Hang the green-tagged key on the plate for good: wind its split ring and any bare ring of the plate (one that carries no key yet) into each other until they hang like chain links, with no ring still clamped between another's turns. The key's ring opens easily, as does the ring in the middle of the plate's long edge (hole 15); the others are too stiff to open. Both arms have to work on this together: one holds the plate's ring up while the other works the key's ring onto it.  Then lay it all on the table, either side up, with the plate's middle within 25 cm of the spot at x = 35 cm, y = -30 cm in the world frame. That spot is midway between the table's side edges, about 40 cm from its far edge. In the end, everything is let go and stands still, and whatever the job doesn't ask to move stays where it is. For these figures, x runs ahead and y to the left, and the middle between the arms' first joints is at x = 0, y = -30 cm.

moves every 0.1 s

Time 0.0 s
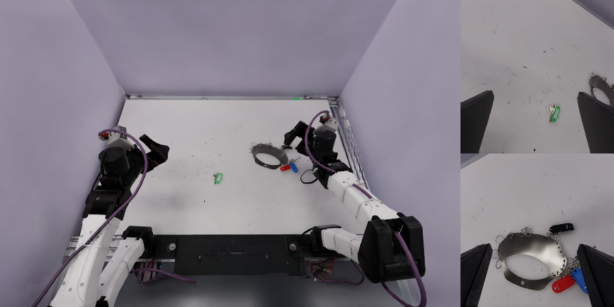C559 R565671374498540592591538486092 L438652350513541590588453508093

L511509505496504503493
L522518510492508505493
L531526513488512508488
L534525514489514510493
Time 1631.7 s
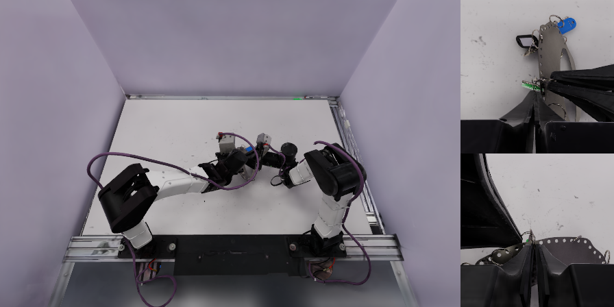C559 R508688357404503528528504596002 L507688360519559578598481490002

hold
L501500499505499500500
L501499499511497500500
L500499499516496499500
L498499501519495500500
L498497502520495500500
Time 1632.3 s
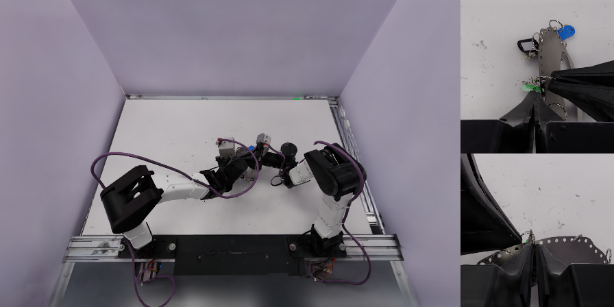C559 R508689356404504528528505596002 L507688360517549586598481492002

R499498500 L498496503521494500500
R499498500 L497495503516495500500
R499498500 L497494503511497500500
R499498500 L497493502506499500500
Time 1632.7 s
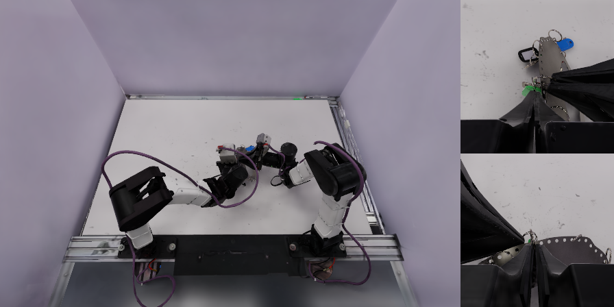C559 R508689356404504528528505596002 L507688360514537592598482493002

R499498500 L498495501504500500500
L498495500503500500500
L499496500
L498496500
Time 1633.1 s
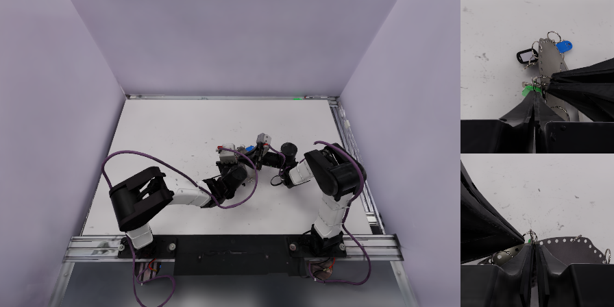C559 R508688357404503528528504596002 L507687360514535592598482492002

L498497500
L498498500
L499498500
hold
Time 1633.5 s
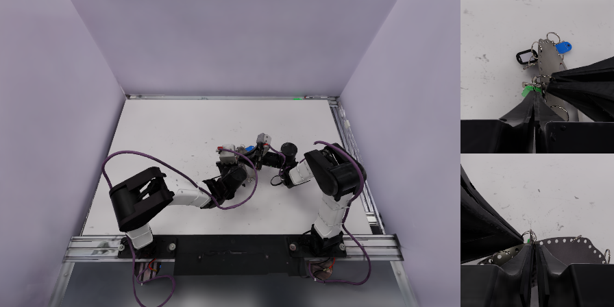C559 R508688357404503528528504596002 L507687360514534593598482492002

hold
hold
hold
L500499499506498500500
L500499499512497499500
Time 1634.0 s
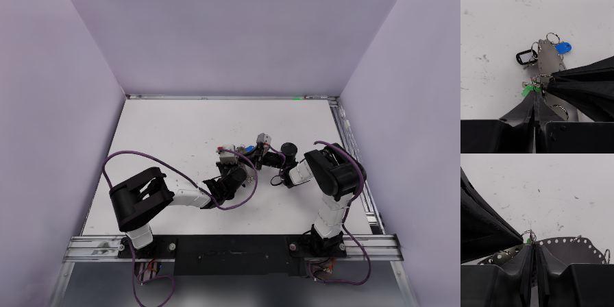C559 R508688357404503528528503596002 L507687360514532594598482492002

L499499500518495499500
L498499502521493499500
L498498503522493499500
L498496502522493499500
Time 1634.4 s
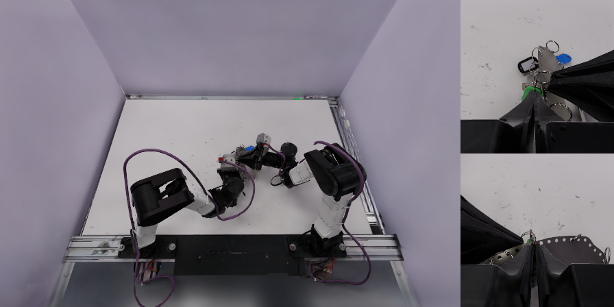C559 R508688357404503528528504596002 L506688359509514599598484494002

L498492502516495498500
L498491501511497498500
L498491501506499499500
L500495501503500499500
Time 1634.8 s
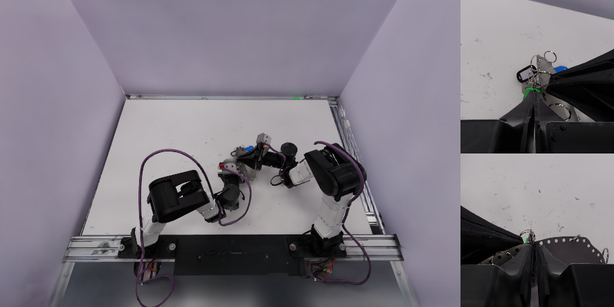C559 R508688357404503527528503596002 L506686358506504600599484495002

L500498501
R501503500
R501504500
R501504500
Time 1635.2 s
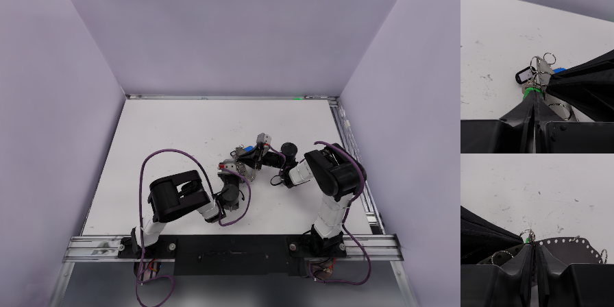C559 R508687357404502527527502596002 L506686358506503600599484495002

R501504500
R501504500
R501504500
R501504500
R501504500
R501504500494499500499 L502500501
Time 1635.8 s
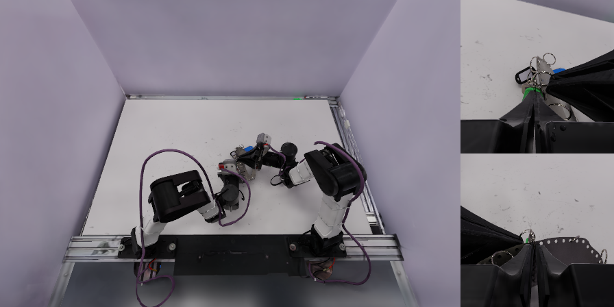C559 R508687357404502527527502596002 L506686358506503600598483495002

R500504499490499501499 L502500502
R500504499486499501499 L502500502
R500503499483499502499 L503499502
R501503498482498502499 L503499502
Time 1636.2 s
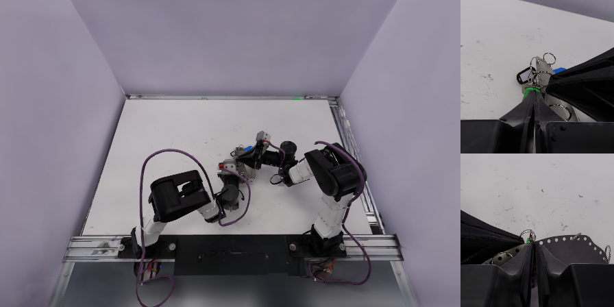C559 R507687357404504527527512596002 L506686359505503600599484495002

R501503498481498503499 L504498502
R501503497481498503499 L504498502
R500503497481498503499 L504498502
R500502497485498502499 L503499502
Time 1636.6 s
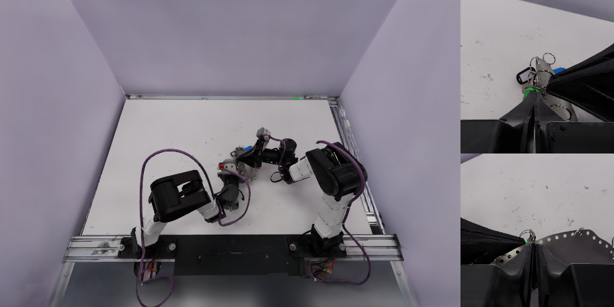C559 R508687357404506526527527592002 L506686359506503600599484495002

R500502497490498502499 L503498501
R500502497494498501499 L503499501
R500502496496498501499 L503499501
R500502496497498501499 L502499500
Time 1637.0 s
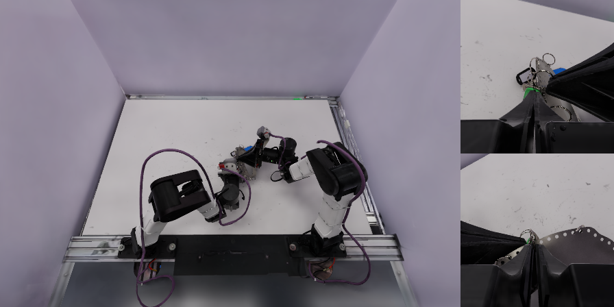C559 R508687357404506527527532591002 L506686359505503600599484495002

R500502496498497501499
R499502496498497501499
R499502496499497501499
R499502496
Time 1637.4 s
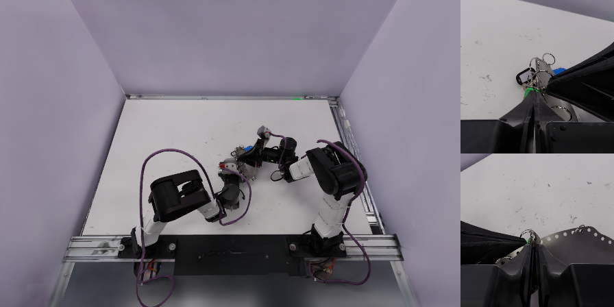C559 R508687357404506526527534590002 L506686359505503600599484495002

R499501496
R499501496
R499501497
R499501497
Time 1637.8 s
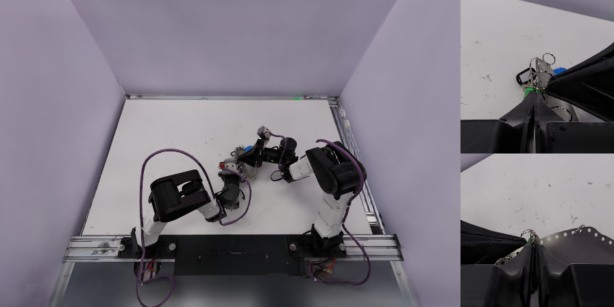C559 R508687357403506526526534591002 L506686359505503600599484495002

R499501497
R499501497
R500501498
R500501498
hold
R500501499495499500499
R501502499491499501499
R501502500487499501499
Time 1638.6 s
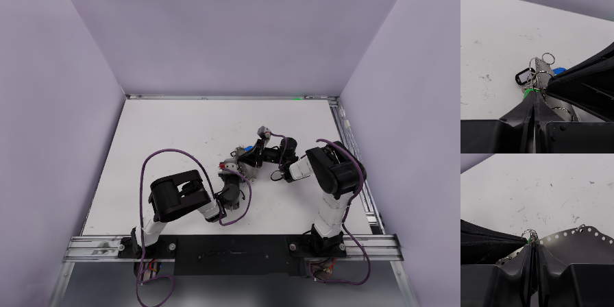C559 R508687357403506524525536590002 L507686359506503600599484495002

R500503500484498502499
R500503500482498502499
R500504500481498502499
R500504500481498501499
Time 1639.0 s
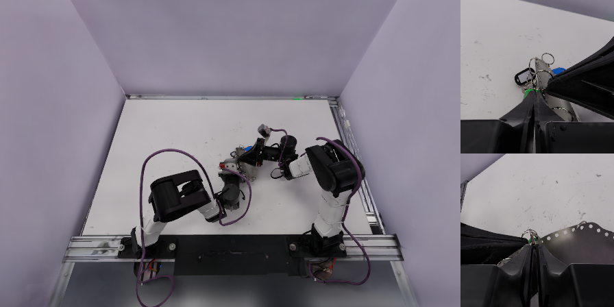C559 R508686357402506521522547585002 L507686359506503600599484495002

R501504500481498501499
R500504499485499501499
R500504499489500500499
R500503499493500500499
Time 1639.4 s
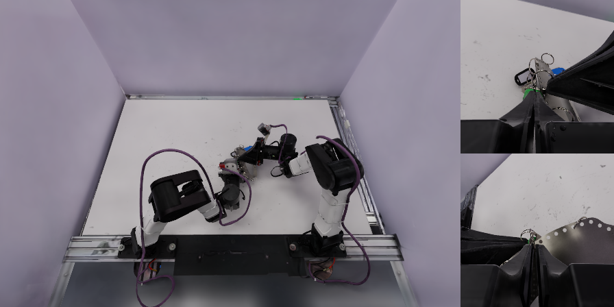C559 R509686358402507520520557580002 L507686359506503600599484495002

R500503499495500499499
R500503500496500499499
R500503500496500499499
R501503500497500499499
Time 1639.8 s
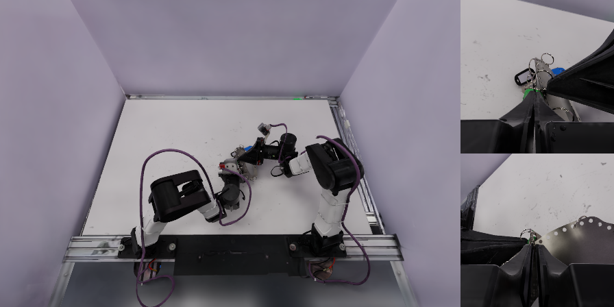C559 R509686358402507520520558579002 L507686359506503600598484494002

R501502500
R500502500
hold
hold
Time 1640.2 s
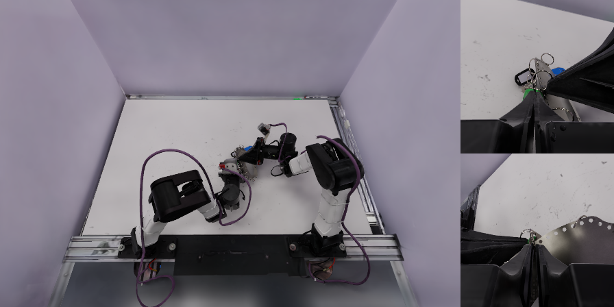C559 R509686358402507519520559578002 L507686359506503600598484494002

hold
L499500501500500500509
hold
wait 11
L499500500500500500514
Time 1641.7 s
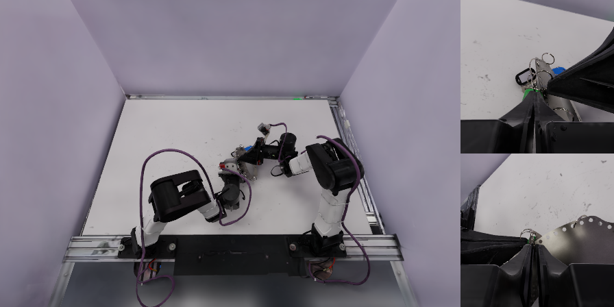C559 R509687358402508520520560578002 L507686359506503600599484495004

hold
hold
R498494500504499502499 L504503497499502502492
R497489504508499503499 L506506495498503504491
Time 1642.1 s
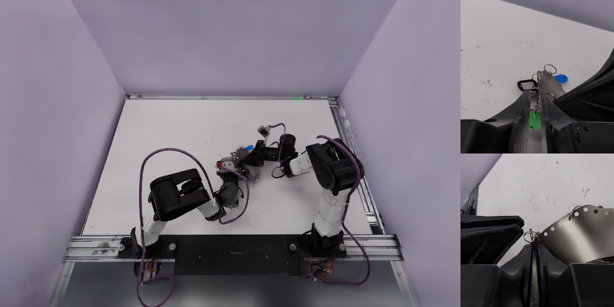C559 R510690357403512520523565572002 L505684360503501600598480497013

R497488505508499503499 L505507495498502505494
R497488504508499503499 L504507496498502505500
R497489504507499503499 L503506497498502504500
R498491504506500502499 L503505497499502503500
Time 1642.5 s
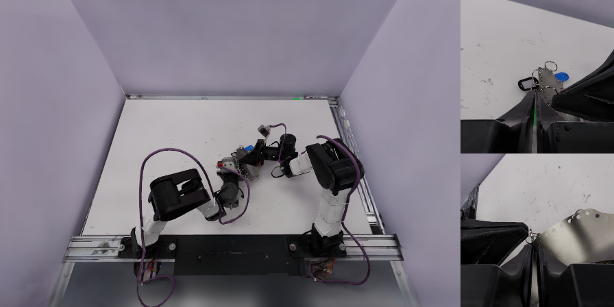C559 R509688357402510519521562575002 L505685360504502600598482497004

R498493503504500501499 L502503497
R499495503 L502502498
R499496503 L501502498
R499496503 L501502499
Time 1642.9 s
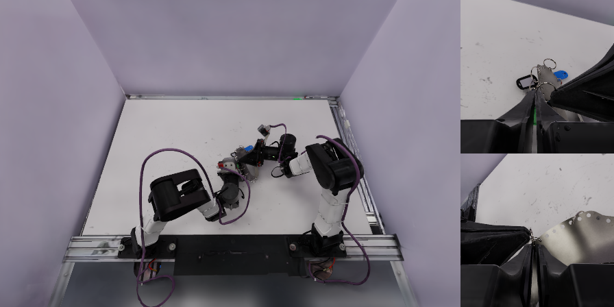C559 R509688357402509519521561576002 L506685360505502600598482496004

R500496503
R499496503
R499496503
R500496503
R500496503
R500497502
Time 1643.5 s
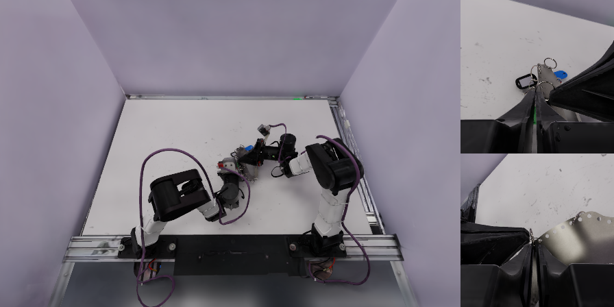C559 R509688357402509519521561576002 L506685360505502600598482496004

R500497502 L500502500
R500498501 L500502500
R500498501 L500502500
R500498501 L500502500
R500498501 L499502500
R500498501 L499502500
R500498501 L500502500
R500498501 L500502500
R500498501 L499502500
L499502500
L499502500
L497502496
L496503493
L495503492
R500498501 L495502494493501501500
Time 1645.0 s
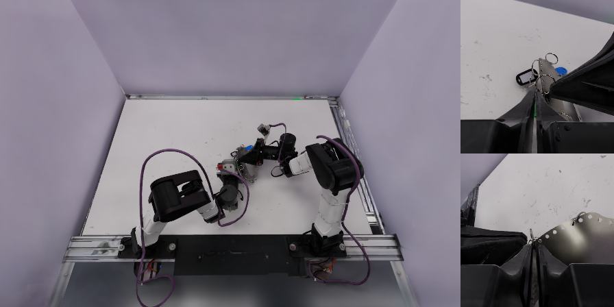C559 R509688358402509519521561577002 L506686358506502600598482494004

L495500497488502500500
R501505497502501500499 L495493502484502496500
R501510496503502499499 L496487503482502492500
R501510495506502499499 L494493504480501493505
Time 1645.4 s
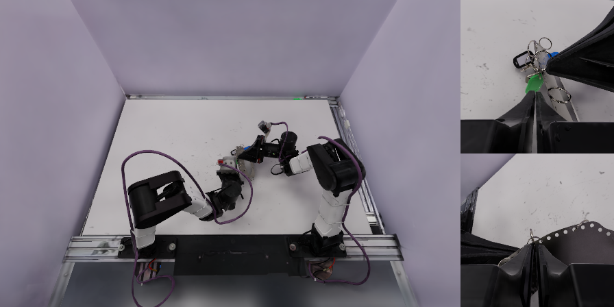C559 R508684359402505520520555581002 L507686356514517597598484489004

R501512494508502498499 L492499506478501495505
R501513493508503497499 L494498506478501495505
R501513494509503497499 L495494505479501494500
R501512494510504497499 L495491505480501494500
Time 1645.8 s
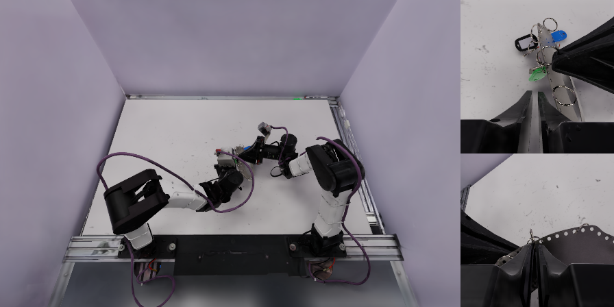C559 R508685359403504522522546586002 L506689356519539590597481487009

R502511495510504498499 L496489505480501493500
R502510496511504498499 L496487505480501493500
R502509496511504498499 L497485506481501493500
R502510496507504498499 L498483505487500493500
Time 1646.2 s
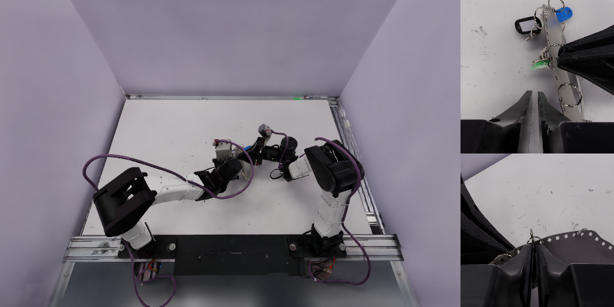C559 R508685359403502525524535591002 L505691356524558578597477487009

R502511495503503498499 L499482506494498494500
R503511495500502498499 L499481506499496494500
R503512495498502498499 L500478510503495494500
R503512495497501498499 L501474514505494493500
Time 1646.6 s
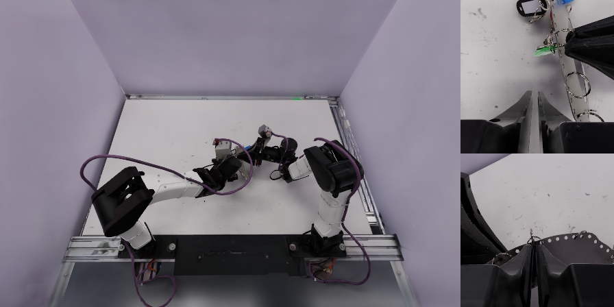C559 R507685359404501526525531592002 L504693354525565572597478487009

R503512495497501498499 L502472516506494492500
R503511495497501498499 L502473515506494493500
R502509497497501499499 L500480512505495495500
R501506498 L499490508504496498500
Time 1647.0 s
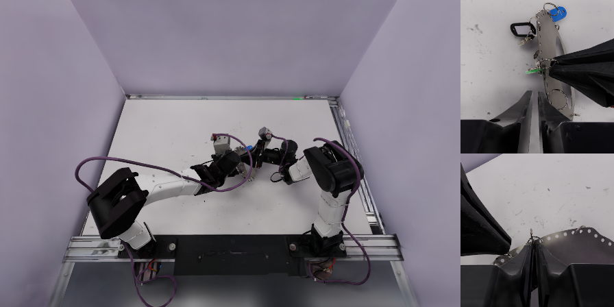C559 R508687357404502527526532591002 L505686357526560575595472489009

R500504500 L497499504502498500500
R500503500 L498501503
R500503500 L499501502
R500503499
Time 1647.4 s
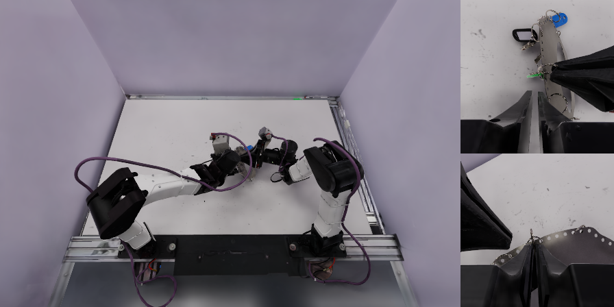C559 R508687358404502528527532591002 L505685358525559577595471491009

R500503499 L500503499
R500503499 L500503499
R500503499 L500504499
R500503500 L499504498
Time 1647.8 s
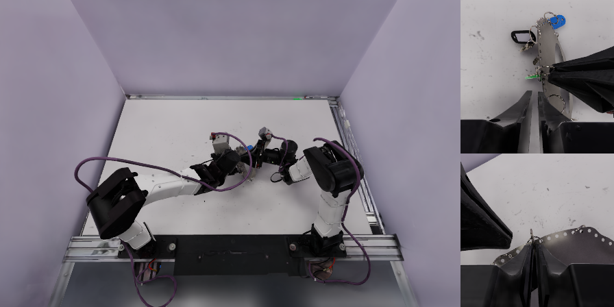C559 R508687358404503528527532591002 L505685358525558577595471491009

R500502500 L499505498
L499505498
L499504498
L499504498
R499499500503500499499 L499505498497502495500
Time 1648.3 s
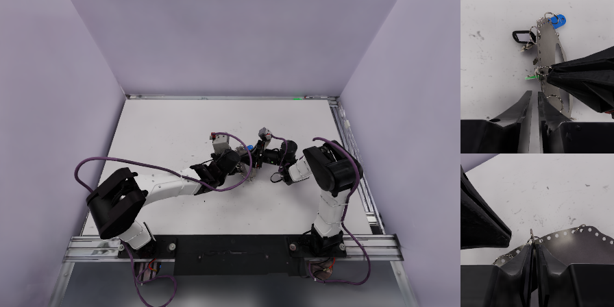C559 R508688358404503528527532591002 L505685358526558577595471491009

R499499500507500498499 L499506498494504490500
R499499500510500497499 L500505497492506484500
R499499500512500496499 L504498498491507479500
R499498501514500496499 L510491496491508475500
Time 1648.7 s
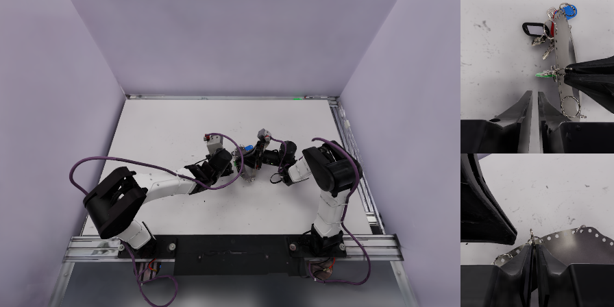C559 R508689357404503527527527592002 L501690359532562572592462492009

R500496502514500496499 L513487496491509473500
R500495502515500496499 L514488495491509472500
R500494502515501496499 L514489494491509472500
R499494502516501496499 L514488493491509472500
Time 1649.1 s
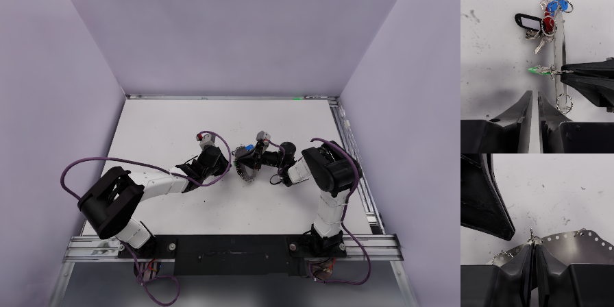C559 R508690357404504527528517595002 L501692359547560565582443493009

R499492502516500496499 L515486493492510472500
R500490503514500498499 L515485494495508478500
R501489503510500499499 L514486495497507484500
R501490502507501499499 L514488495499506490500
